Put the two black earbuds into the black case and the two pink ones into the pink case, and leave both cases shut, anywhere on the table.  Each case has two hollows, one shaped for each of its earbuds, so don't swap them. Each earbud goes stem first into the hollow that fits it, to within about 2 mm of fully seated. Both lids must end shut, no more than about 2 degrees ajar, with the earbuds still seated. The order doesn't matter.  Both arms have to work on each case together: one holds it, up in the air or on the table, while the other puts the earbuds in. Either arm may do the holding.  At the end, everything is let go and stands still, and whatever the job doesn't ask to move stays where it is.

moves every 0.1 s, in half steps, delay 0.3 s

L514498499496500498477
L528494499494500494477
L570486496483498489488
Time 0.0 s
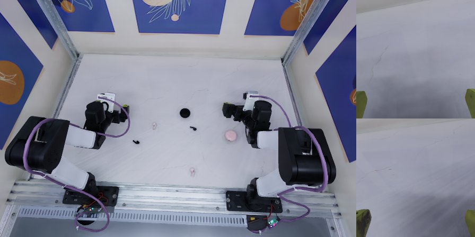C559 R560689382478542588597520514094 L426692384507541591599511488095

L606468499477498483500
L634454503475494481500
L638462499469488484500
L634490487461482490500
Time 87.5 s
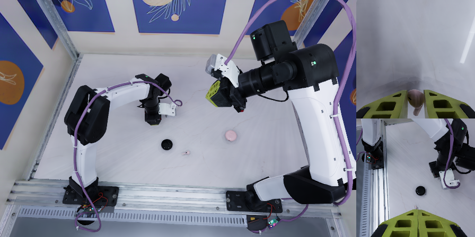C559 R517612332425565512519504598000 L471703366501600500508500400016

L499520484496508502500
L497520482494508502500
L495520480492508502500
L495518480492508504500
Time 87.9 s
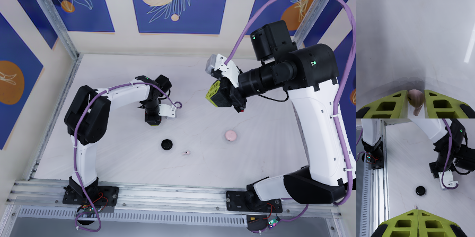C559 R517612332425565512519504598000 L471704367502600501504501400016

L495518480492508504500
L495516482494506502500
L495514484494504502500
L497510490
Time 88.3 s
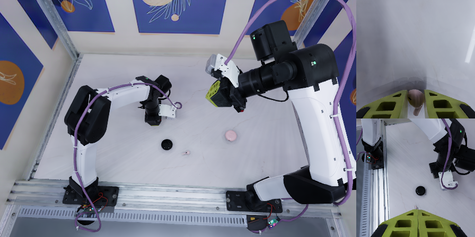C559 R517612332425565512519504598000 L471705366502600501503501400016

L502504498
hold
hold
hold
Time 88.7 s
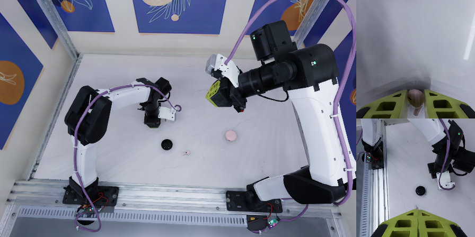C559 R517612332425565512519504598000 L470706364501600499501499400016

hold
hold
hold
L500498500500500500540
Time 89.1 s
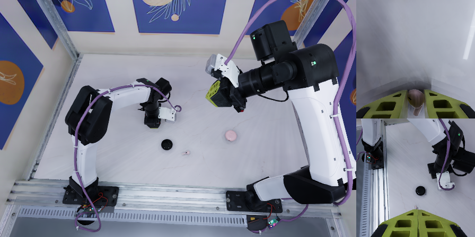C559 R517612332425565512519504598000 L470707364501600499500499400016

L500498500500500500540
L500498502500500500540
L500498500500500500519
L500498500500500500510
hold
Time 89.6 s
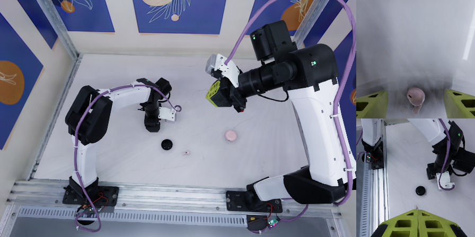C559 R517612332425565512519504598000 L471707364501600499500499400058

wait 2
L500488500
L500480500
L514456499502494496500
L528432497504490494500
L567424489511476483500
L601424479517462473500
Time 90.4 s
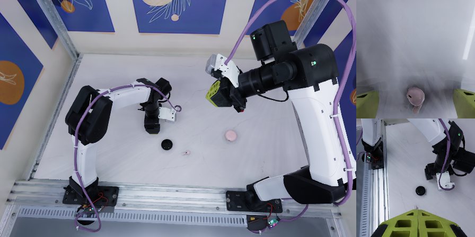C559 R517612332425565512519504598000 L471707364501600498500498400072

L631432471522448465500
L653432482530436454500
L666438493535428448500
L666444501537424444500
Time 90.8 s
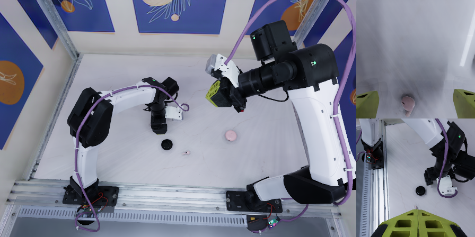C559 R517612332425565512519504598000 L481702361505600501508501400072

L667448507537420444500
L665454514539418444500
L665466518537416444500
L669476523539418442500
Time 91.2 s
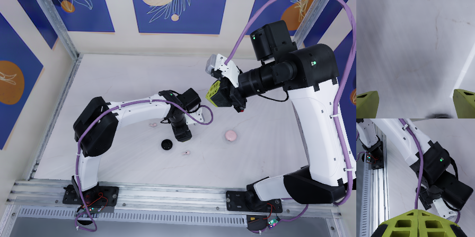C559 R517612332425565512519504598000 L506698353520597515533508406072

L656482528537420444500
L644476531535424446500
L620468534533432450500
L600464537532440454500
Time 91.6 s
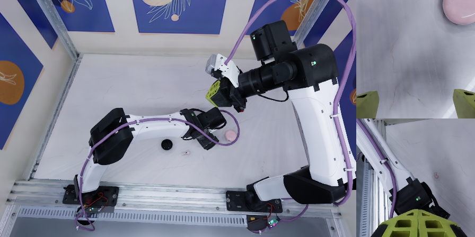C559 R517612332425565512519504598000 L530699347530588536561511422072

L572466534526450461500
L558470533522458467500
L540470532519466473500
L530470531517472477500
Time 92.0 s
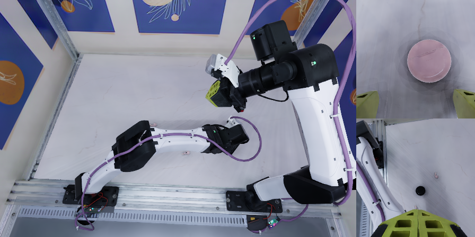C559 R517612332425565512519504598000 L549701346532578553580508440072

L515470525515478483500
L509472524513484487500
L507474522511486489500
L507476522511488489500
